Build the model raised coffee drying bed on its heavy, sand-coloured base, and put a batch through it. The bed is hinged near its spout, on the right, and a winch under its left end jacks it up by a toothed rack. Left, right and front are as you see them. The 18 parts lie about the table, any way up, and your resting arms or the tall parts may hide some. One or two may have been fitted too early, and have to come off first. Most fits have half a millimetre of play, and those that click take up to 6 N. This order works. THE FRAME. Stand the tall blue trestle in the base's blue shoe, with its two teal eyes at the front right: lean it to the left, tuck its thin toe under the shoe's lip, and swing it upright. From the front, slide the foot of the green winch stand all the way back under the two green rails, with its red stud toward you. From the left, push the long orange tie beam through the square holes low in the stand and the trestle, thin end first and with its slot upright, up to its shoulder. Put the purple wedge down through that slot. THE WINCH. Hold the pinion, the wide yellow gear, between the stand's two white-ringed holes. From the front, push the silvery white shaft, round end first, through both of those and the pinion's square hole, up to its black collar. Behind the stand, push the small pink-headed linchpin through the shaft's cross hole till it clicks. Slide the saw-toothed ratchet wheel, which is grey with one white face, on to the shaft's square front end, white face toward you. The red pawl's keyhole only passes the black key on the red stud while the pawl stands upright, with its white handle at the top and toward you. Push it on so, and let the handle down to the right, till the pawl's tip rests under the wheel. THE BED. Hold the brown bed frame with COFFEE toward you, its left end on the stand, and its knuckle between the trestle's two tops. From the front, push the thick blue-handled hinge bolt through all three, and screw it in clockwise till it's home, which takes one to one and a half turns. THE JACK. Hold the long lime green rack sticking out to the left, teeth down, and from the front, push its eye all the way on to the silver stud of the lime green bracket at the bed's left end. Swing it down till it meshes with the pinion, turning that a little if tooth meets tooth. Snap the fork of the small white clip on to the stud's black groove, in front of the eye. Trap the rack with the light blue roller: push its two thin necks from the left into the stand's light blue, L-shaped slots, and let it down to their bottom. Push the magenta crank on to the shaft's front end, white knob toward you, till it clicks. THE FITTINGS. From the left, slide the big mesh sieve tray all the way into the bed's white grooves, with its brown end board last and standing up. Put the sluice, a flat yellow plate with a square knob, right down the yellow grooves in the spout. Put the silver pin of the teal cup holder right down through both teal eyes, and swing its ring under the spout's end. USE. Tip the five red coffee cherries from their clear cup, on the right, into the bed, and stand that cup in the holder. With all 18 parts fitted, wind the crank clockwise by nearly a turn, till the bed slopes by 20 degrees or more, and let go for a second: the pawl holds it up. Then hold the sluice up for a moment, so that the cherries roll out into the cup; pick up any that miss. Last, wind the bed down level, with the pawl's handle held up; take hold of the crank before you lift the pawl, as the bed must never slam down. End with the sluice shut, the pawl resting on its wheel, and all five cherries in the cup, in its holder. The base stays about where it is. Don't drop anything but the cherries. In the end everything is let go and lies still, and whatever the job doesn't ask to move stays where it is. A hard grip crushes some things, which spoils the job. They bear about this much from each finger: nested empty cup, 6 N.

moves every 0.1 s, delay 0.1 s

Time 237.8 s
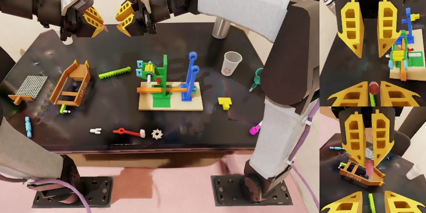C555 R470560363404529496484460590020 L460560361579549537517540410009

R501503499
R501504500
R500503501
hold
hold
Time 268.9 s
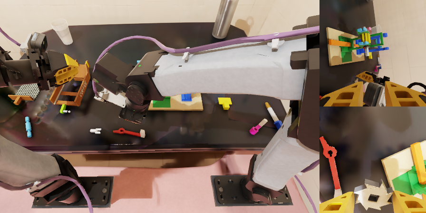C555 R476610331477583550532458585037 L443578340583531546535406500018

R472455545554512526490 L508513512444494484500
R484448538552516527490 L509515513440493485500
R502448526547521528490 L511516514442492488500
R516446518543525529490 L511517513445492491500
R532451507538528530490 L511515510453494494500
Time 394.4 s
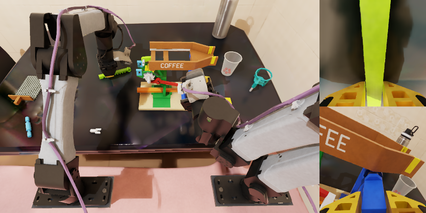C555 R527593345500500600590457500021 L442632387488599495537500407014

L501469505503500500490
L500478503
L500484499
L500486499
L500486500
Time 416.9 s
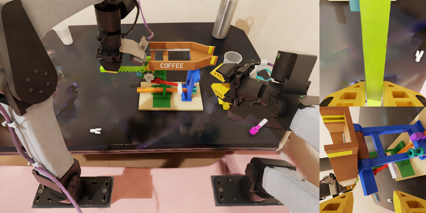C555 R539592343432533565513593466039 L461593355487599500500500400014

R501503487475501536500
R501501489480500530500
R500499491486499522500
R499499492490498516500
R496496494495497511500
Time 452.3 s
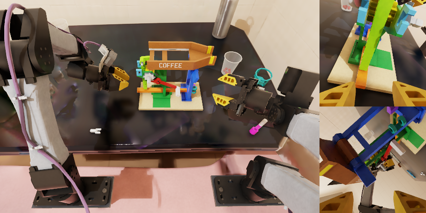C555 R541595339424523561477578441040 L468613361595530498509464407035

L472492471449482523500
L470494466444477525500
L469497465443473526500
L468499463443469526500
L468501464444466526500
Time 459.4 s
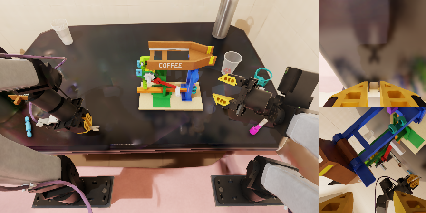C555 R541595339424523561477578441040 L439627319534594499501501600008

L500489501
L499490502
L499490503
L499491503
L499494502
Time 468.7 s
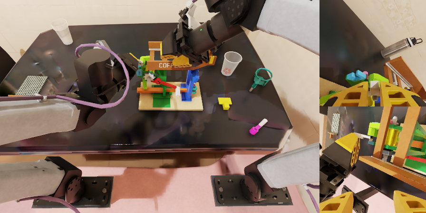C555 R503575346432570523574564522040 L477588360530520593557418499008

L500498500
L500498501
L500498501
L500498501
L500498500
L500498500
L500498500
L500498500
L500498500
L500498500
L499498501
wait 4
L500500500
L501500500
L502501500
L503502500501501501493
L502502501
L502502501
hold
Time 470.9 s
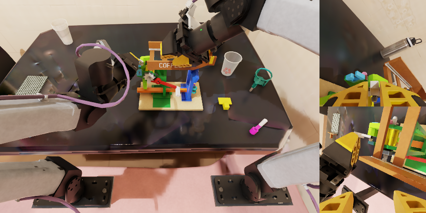C555 R503575346432570523574564522040 L477588360531520593557418499008

hold
hold
L502501499
L502502499
L503504498499501501493
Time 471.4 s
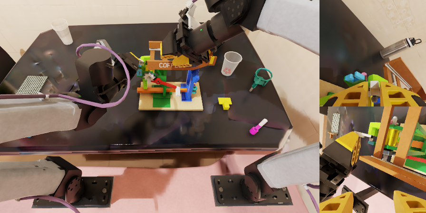C555 R503575346432570523574564522040 L477588360531519593557418498008

L503505498
L503506497
L503507498
L503508497498501501493
L504508497
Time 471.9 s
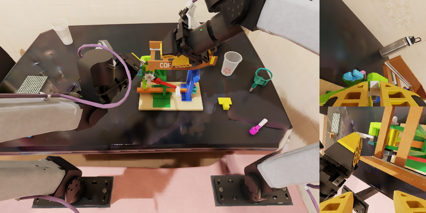C555 R503575346432570523574564522040 L478589360532519593557418498008

L504508496497502501493
L504509496497502501493
L504510496497502501493
L505511496496502501493
L506512495496502502493
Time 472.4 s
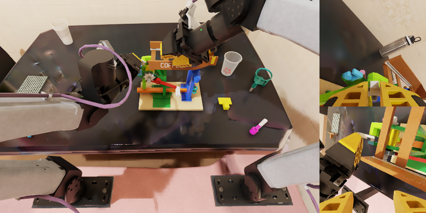C555 R503575346432570523574564522040 L479589360532519593557418497008

L507513495496502502493
L507514494495503502493
L508516494495503502493
L508517494494504502493
L509517493494504502493
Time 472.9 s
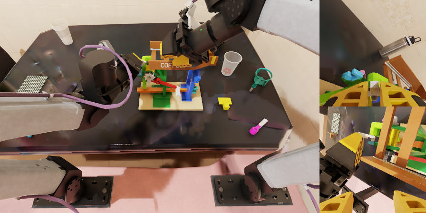C555 R503575346432570523574564522040 L479589360532519593557418497008

L508517493494504502493
L508516493494504502493
L505515494495503502493
L505514494495503501493
L504514494495503501493
L504514494495503502493
L504514495495503502493
L504514495495503501493
L504513495495503501493
L504513495495503502493
L504513495495503502493
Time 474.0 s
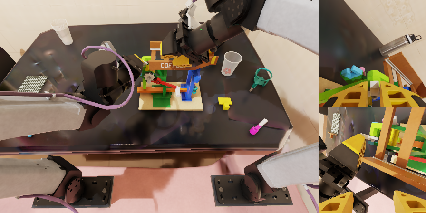C555 R503575346432570523574564522040 L480589360532520593557418497008

L504513495495503502493
L502509497497502501493
L501505498498501501493
L500503499499500500493
L500501500
L500501500500500500525
L500501500500500500525
L499500501500500500519
L492499504500496501500
L491499504501496501500
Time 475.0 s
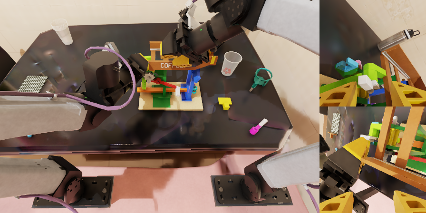C555 R503575346432570523574564522040 L483590359536520591556418496031

L490499505501495501500
L489501501500495501500
L489502497499495502500
L485503487498495502500
L482503479497495503500
L482494477500496501500
L486480480505496498500
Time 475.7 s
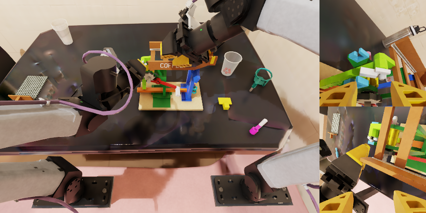C555 R503575346432570523574564522040 L480594353536527589560420500031

L489475490507496496500
L491479497507495497500
L492484502506495497500
L493485503506494497500
L493483504506494497500
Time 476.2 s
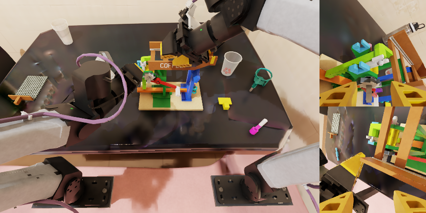C555 R503575346432570523574564522040 L479592350537526589559419499031

L493482504507495497500
L494482504506495497500
L496483503506497497500
L497485503505498497500
L500489502504499498500
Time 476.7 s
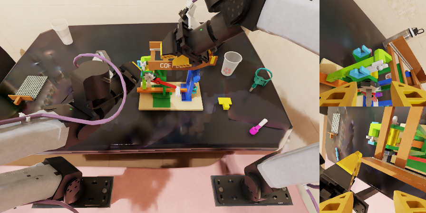C555 R503575346432570523574564522040 L477590350534523591558419499031

L500493501503500498500
L500496501
L501498500
hold
L501502499
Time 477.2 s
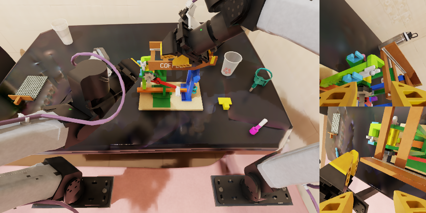C555 R503575346432570523574564522040 L477587351533519592557418497031

L500502500
L501502500
L501502499
L501502499
L501502499
L501502499
L501502499
hold
L500502500
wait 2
R503501495498499499500 L498507497496500502500
R506501491496499498500 L496512494494499504500
R518495489493501495505 L493509490494500507500
R528490487491503492505 L491504488495501510500
R548490492487510488500 L483506493494500515507
R564497496482517484500 L476510501493499521507
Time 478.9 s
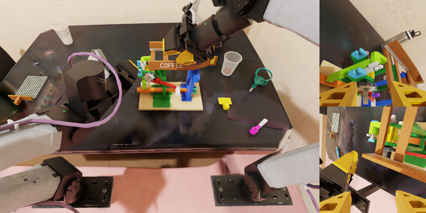C555 R508570345434572523575563517044 L475588347533524592560420499034

R575506500479522483500 L466518510490498527500
R579511501477524482500 L460519515488499530500
R573516496478521483500 L449524517483500532500
R566517491479518484500 L442531516478500534500
R559521486479515486500 L435535509474502531500
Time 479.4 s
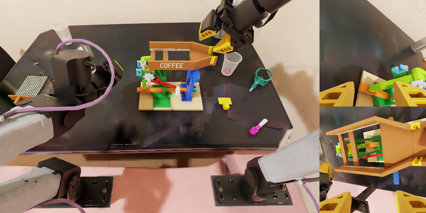C555 R534568352452584526583553481044 L454595354512545588581445518037

R557523484479514487500 L433535502471504528500
R555526483479513488500 L432533492470506522500
R553528481478512489500 L434531486469507517500
R551530479478511490500 L437529475469509511500
R551531477478510491500 L440527468469510506500
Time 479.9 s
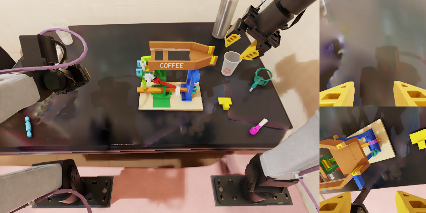C555 R554576353464592518580540455044 L422606353491573567590477537037

R550534474477509492500 L444524459471511499500
R548537470476509493500 L449521454472512494500
R548545463473509495500 L454517447476511488500
R548551457471509497500 L459513443480511484500
R545554451470509499500 L466510444487508482500
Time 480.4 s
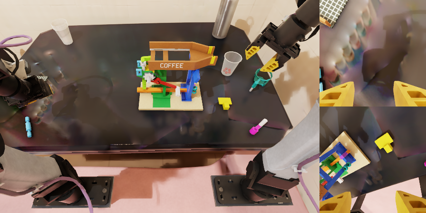C555 R573588350470595506572527435044 L393612336494590543589486544037

R541553448470509500500 L471507448492506481500
R533550449474507501500 L479508458496504483500
R527547452477506502500 L483508467499502485500
R519544457481504502500 L493512481501502488500
R512543461484503502500 L499515491501501490500
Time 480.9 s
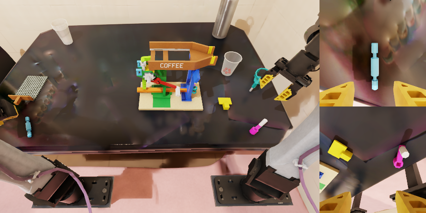C555 R586607337466593487559511420044 L377616319503593538584478549037

R501541463486501502500 L509516499500503490500
R492539464488499502500 L516517502500504490500
R488531465488498502500 L517514502500504491500
R488522466488497502500 L516511501500503492500
R492511473490497501500 L514508501500503492500
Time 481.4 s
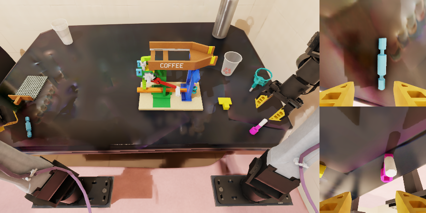C555 R585621329463591482557507418044 L377620319506592538583475549037

R494505476490498501500 L513507502500503492500
R496501478491498501500 L514507502500503492500
R496500477490498501500 L514506501500503492500
R495500476490498501500 L512504501499502494500
R494500476490498501500 L509502500499502495500
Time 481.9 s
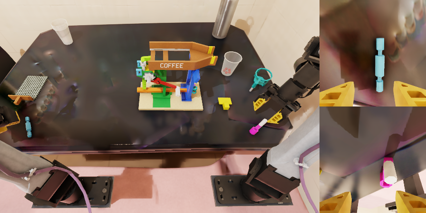C555 R585622329463591482557506418044 L378621319509592538583472548037

R495499479491498501500 L508501499499501496500
R496497484493498502500 L505501498499500497500
R496495488494499502500 L502499498
R496496490496499502500
R497497494497499502500
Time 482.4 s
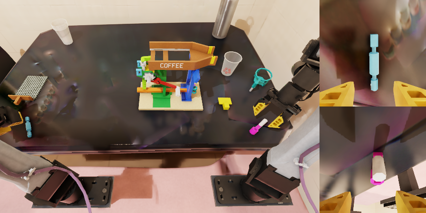C555 R584622324463590475558501419044 L380622319513592537583469547037

R498498497
R499499499 L498499500
L498499500
L498499500
L498499500
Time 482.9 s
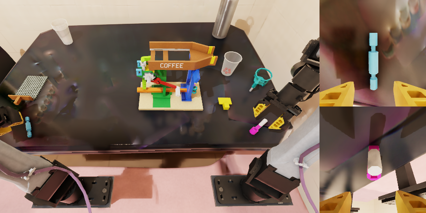C555 R583622323463589473559500419044 L380622319513592537583469547037

L498499500
L498499500
L498499500
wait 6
R501505504503501499500 L494502504501499503500
R502511508505501498500 L490505508502499505500
R498521503504501498500 L493516511502499505500
R494531499503502499500 L500527514501500503500
R490531494501501500500 L510533510499501499500
R490526494500501500500 L514534506497501496500
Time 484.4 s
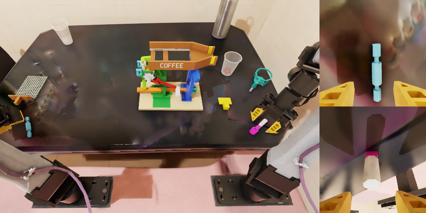C555 R582628320462588472559500419044 L380626323511591539584471546037

R494518499 L509524502498500497500
R497512503 L503515501
R499509505 L502510500
R499508505 L503509499
R498507504 L504509498
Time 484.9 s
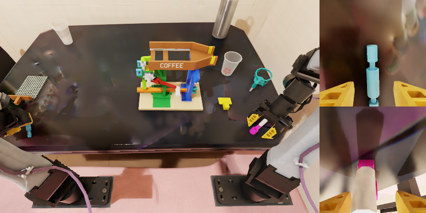C555 R581630319462588472559500420044 L381629324512592538584470545037

R498507503 L505509498
R498506503 L504508498
R499504502 L503506499
R499502502 L501503500
hold
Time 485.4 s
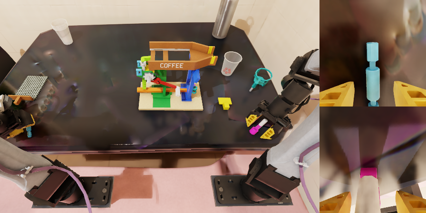C555 R581632320463589473558499419044 L382632323513592538583469546037

hold
hold
hold
hold
R500499499500500501460 L500500499499500500463
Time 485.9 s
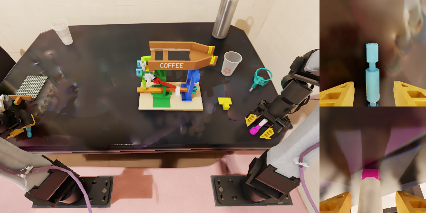C555 R580632320463589473558500419044 L382632323513592538583469546037

R500499499500500501460 L500500499499500500463
R500499499500500500478 L500500499499500500484
R500499499500500500482 L499500500500500500488
R500499499500500500482 L499500500500500501488
R500500499499500500482 L499500500500500501488
R498495496498500501490 L503498497499500499490
R496491492496500503490 L508496495497500496490
R496481493496500502490 L506486496498500497490
R497472494497500502490 L505476496498500498490
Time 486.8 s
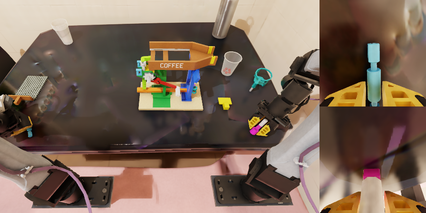C555 R580632319462588472558499418019 L383632323514592537583469546013

R500471499500499500490 L501471499499500500490
R504471506503500498490 L494466504502500504490
R504476506504500498490 L493470505503500505490
R503482504503500499490 L495477503503500503490
R502485502 L497483502
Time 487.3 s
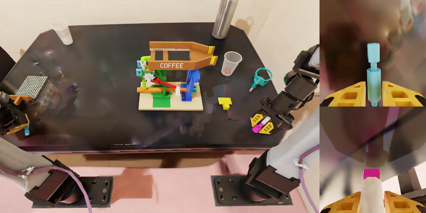C555 R580627319461588472558499418019 L383627323514592536583469546013

R501487502 L497484502
R502487503 L496484502502500502490
R502487503 L496484503502500503490
R502489503 L497486502502500503490
R501493501 L498490501
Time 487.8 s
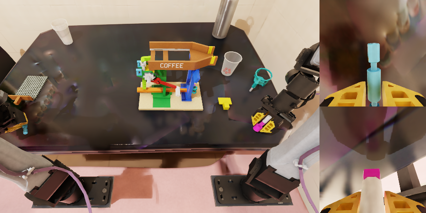C555 R580624320462588473558500418019 L382624323513592537583470546013

R500497500 L499495501
hold
hold
hold
hold
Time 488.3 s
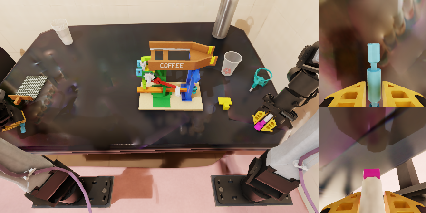C555 R580623320462588473558500419019 L382623323512592537584470546013

L503498499500499498490
L506496497499499497490
L502489503501498498490
L496482510504496500490
L492479524510493501490
L492479536515492500490
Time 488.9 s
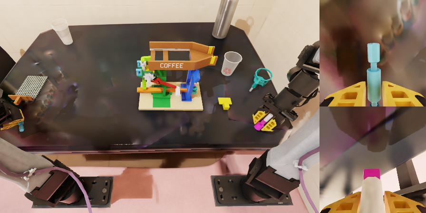C555 R580623320462588473558500419019 L381619324511592538582470549013

L496481554522491497490
L495481569527490496490
L504480582532491492490
L513480588535492487490
L529482586535497480490
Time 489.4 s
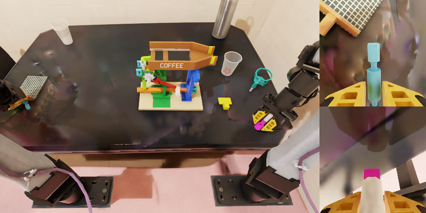C555 R580623320462588473558500419019 L383612347510577563575453546013

L542486580533501474490
L554485569529506469490
L562480562528511468490
L570476549524516467490
L577475538522520467490
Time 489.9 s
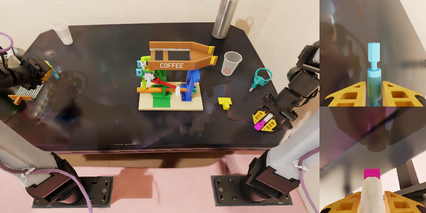C555 R580623320462588473558500419019 L404606373536546581555419521013

L582475522517525467490
L585476510513529468490
L585478495509533471490
L585480483506535474490
L583487470501537478490
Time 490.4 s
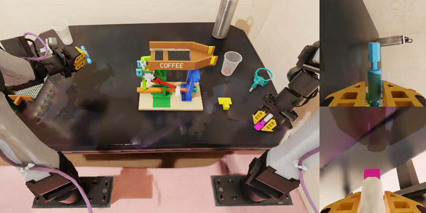C555 R580623320462588473558500419019 L437598379573515567522402498013

L580492461498538482490
L570499459497534487490
L562505459496529490490
L550509467496521494490
L542511475497514496490
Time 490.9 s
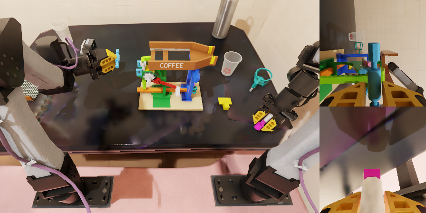C555 R580623320462588473558500419019 L465596367595502532502400500013

L531509482499509498490
L523511486500506499490
L513511490500503500490
L506511494
L502511495
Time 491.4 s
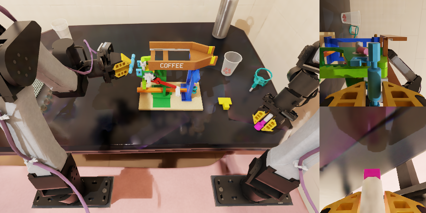C555 R580623320462588473558500419019 L474596363597500523500400501013

L501511496
L501511496
L501511496
L501510497
L501507498
L501503500
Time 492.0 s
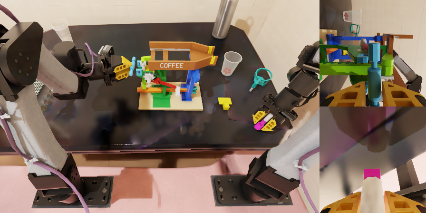C555 R580623320462589473558500419019 L474598362597501523500400503013

hold
hold
hold
hold
hold
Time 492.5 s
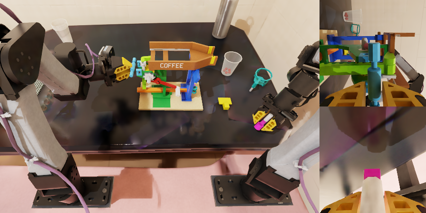C555 R580624320462588473558500419019 L474598362597501522501400500013

L501501501
L501501502499499500490
L503501502
L503501502
L503501502
L501501502
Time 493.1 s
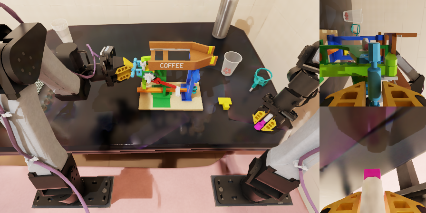C555 R580624320462588473558500419019 L475599362597501522501400501013

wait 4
L499499502
L499499502
L499498503500499499490
L500498502
L501498502
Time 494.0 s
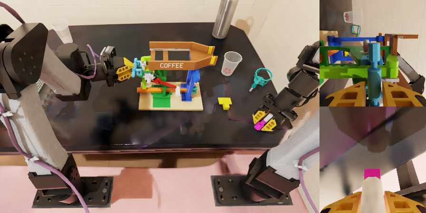C555 R580624320462588473558500419019 L475599363597500523500400501013

L503497501
L504498501
L505499500
L505499500
L504499500
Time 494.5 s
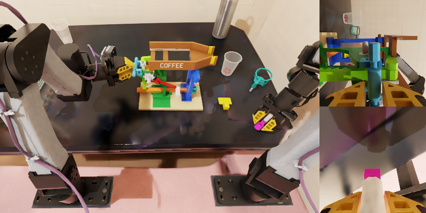C555 R580624320462588473558500419019 L476599363597500524500400500013

L504500499
L504500499
L504500499
L503500499
L503500499
L503500499
L503500499
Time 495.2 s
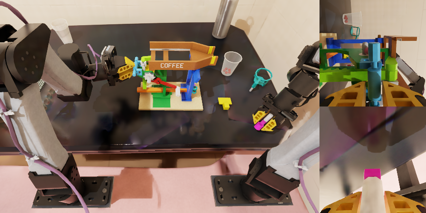C555 R580624320462588473558500419019 L476598363597500524500400500013

L503500499
L503500498500502500490
L503500497
L502500496500503500490
L502500494500504500490
L502500493500505500490
L502500493500505500490
L502500493500505500490
L502500492500505500490
L502500492500505500490
L502500492500505500490
L502500492500505500490
L502500492500505500490
L501500492500505500490
L501500492500505500490
L501500493500505500490
L501500492500505500490
L501500492500505500490
L501500492500505500490
L500500491500506500490
L499500491500506500490
L499500491500505500490
L498500492500505500490
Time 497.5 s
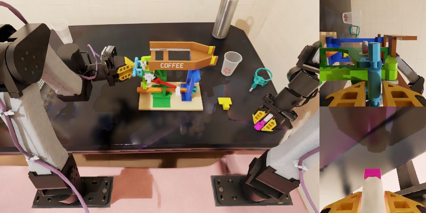C555 R580624320462588473558500419019 L477598362598500521500400501013

L496500497
L496501497
L496501497
L496500497
L496500497
L496500497
L496501497
L496501497
L498500496
L498500497
L498500497
L498500497
L499500497500501500490
L499500497
L499500497
L499500498
L500500498
L500500498
L500500498500500499490
L500500498
hold
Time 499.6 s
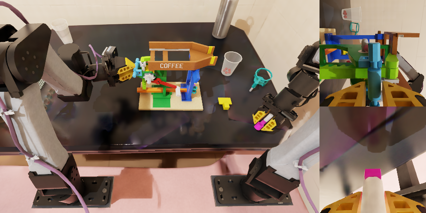C555 R580624320462588473558500419019 L477598362598499521499400500013

hold
hold
L501500499501499500490
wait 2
L500500500501498499490
L500500500501497499490
